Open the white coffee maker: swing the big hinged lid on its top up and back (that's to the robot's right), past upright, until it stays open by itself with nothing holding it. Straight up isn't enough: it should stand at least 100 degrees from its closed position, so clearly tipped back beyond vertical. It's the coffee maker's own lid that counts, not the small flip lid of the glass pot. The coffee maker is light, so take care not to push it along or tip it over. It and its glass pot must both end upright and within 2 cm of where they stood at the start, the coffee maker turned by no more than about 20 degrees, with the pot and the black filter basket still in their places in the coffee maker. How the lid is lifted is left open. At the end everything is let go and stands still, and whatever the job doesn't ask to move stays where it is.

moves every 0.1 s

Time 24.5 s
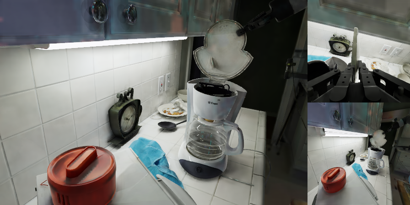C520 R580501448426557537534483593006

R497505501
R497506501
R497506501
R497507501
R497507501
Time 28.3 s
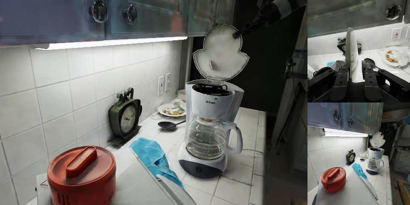C520 R585506469421560512536529589020

R504503508495500502500
R504503508496500502500
R504503507496500502500
R503502507496500501500
R503502506497500501500
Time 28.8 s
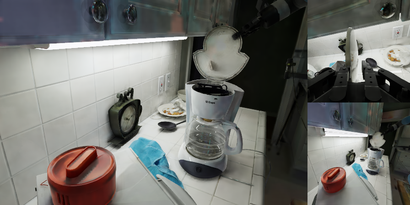C520 R586507471420559509535534588020

R503502506497500501500
R503502505
R503502505497501501500
R503502505
R503501505
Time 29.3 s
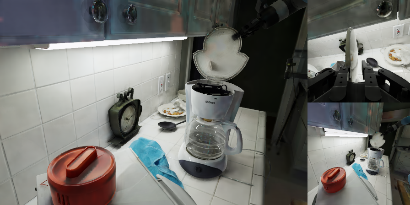C520 R586507472419558508535536587020

R503501505497500501500
R503501505
R503501504
R503501504497500501500
R503502504
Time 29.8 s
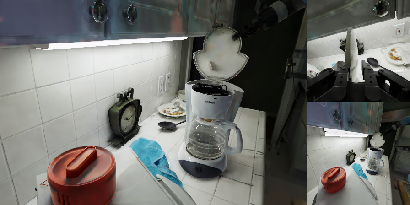C520 R586508473419558506534538586020

R503501504
R502501503
R502501503
R502500502
R502500502
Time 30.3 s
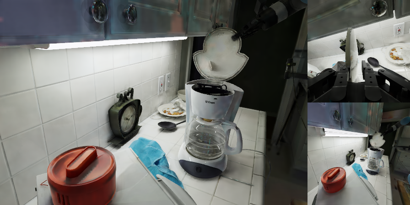C520 R586508474419558506534540585020

R502500501
hold
hold
hold
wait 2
R505496499500500500520
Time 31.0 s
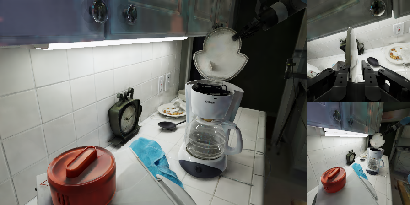C520 R587508474419558506534540585020

R511492499500500500520
R525483498500500500540
R537475497500500500539
R543471497500500500540
R545470497500500500540
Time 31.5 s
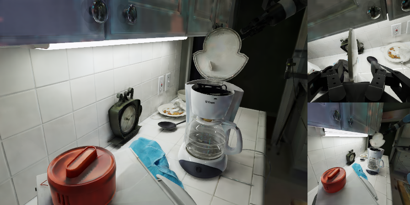C520 R593504474418558506534540585055

R534477497500500500530
R523485498500500500524
R513492499500500500510
R506496499
R503499500
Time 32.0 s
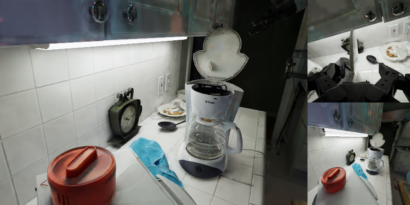C520 R602498473418557506534540585085

hold
hold
hold
hold
hold
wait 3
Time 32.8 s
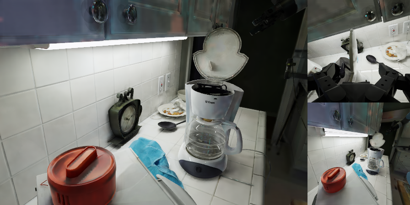C520 R602498473418558506534540585085

hold
hold
hold
hold
hold
